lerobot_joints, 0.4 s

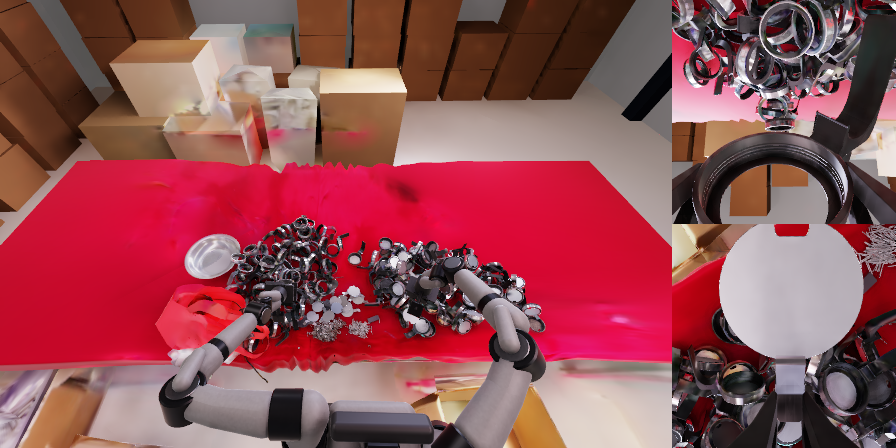R joints -107 40 -111 -74 7 -48 -55, 405 -192 303, -8 3 -100, 42 91 0, 12. L joints -69 82 -80 -115 -86 -12 -21, 464 302 277, 74 -1 -67, 2 100 0, 72. Camera -41 77 1265, 64 3 -77, 4 -100 0
{"right_j1.pos": -107.3, "right_j2.pos": 39.6, "right_j3.pos": -111.4, "right_j4.pos": -73.6, "right_j5.pos": 7.4, "right_j6.pos": -47.7, "right_j7.pos": -55.3, "right_grip.pos": 14, "left_j1.pos": -69.1, "left_j2.pos": 81.7, "left_j3.pos": -80.0, "left_j4.pos": -115.1, "left_j5.pos": -85.7, "left_j6.pos": -12.1, "left_j7.pos": -21.4, "left_grip.pos": 80}

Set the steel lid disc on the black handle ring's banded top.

{"right_j1.pos": -103.6, "right_j2.pos": 39.3, "right_j3.pos": -105.6, "right_j4.pos": -63.9, "right_j5.pos": 0.4, "right_j6.pos": -62.7, "right_j7.pos": -54.7, "right_grip.pos": 9, "left_j1.pos": -69.1, "left_j2.pos": 81.7, "left_j3.pos": -80.0, "left_j4.pos": -115.1, "left_j5.pos": -85.7, "left_j6.pos": -12.1, "left_j7.pos": -21.4, "left_grip.pos": 34}
